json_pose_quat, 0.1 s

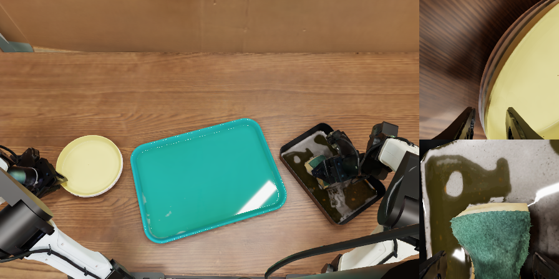R 318 -287 28, 21 47 -85, 43 -83 -36, 65. L 265 459 47, 24 -28 -93, 60 -71 37, 26. Camera -22 30 915, 44 1 -90, 1 -100 -1
{"right": {"position": [0.318, -0.287, 0.028], "rotation": [0.220, -0.944, -0.190, -0.157], "gripper": 0.065}, "left": {"position": [0.265, 0.459, 0.047], "rotation": [0.178, 0.922, 0.339, 0.063], "gripper": 0.026}}

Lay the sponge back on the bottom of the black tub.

{"right": {"position": [0.323, -0.298, 0.066], "rotation": [0.195, -0.948, -0.191, -0.161], "gripper": 0.066}, "left": {"position": [0.261, 0.472, 0.080], "rotation": [0.164, 0.924, 0.337, 0.075]}}
